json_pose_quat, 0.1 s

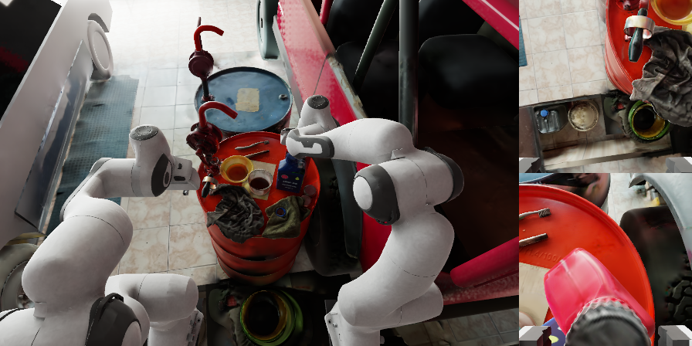R 609 -157 212, 18 0 -98, 3 -100 0, 66. L 330 314 297, -1 0 -100, 1 -100 0, 78. Camera -144 34 1101, 57 -1 -82, 1 -100 2
{"right": {"position": [0.609, -0.157, 0.212], "rotation": [0.001, 0.996, 0.015, 0.088], "gripper": 0.066}, "left": {"position": [0.330, 0.314, 0.297], "rotation": [0.001, 1.000, 0.006, -0.007], "gripper": 0.078}}

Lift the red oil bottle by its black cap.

{"right": {"position": [0.610, -0.159, 0.208], "rotation": [0.000, 0.995, 0.016, 0.094], "gripper": 0.067}}
